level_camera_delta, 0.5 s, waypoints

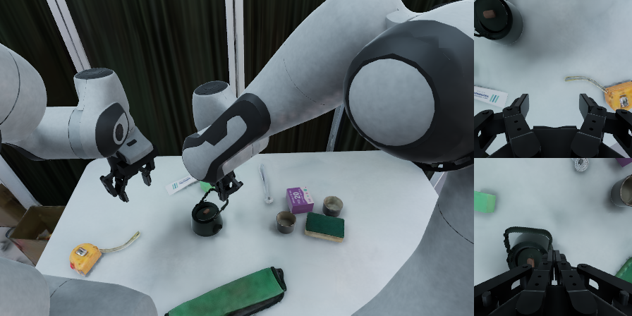R -58 645 555, 2 100 0, 80 -1 -60, 1. L -283 600 540, -1 100 0, -63 -1 -78, 62. Camera 781, -2 68 73, 100 3 0

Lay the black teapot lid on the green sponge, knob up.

R462504510480498492525 L469500502500500500499
